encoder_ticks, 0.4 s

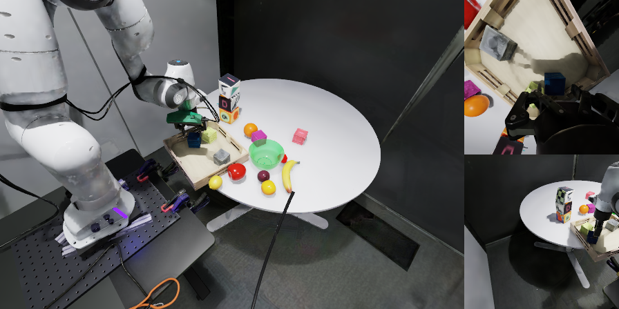R joints 13 17 2 -148 -4 165 -22, 424 118 74, 0 0 -100, -66 75 0, 77. Camera 55 -542 758, 46 48 -75, 73 -69 0
2191,2247,2074,364,2004,3931,1795,77

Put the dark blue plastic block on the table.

2181,2281,2079,374,2008,3963,1765,77
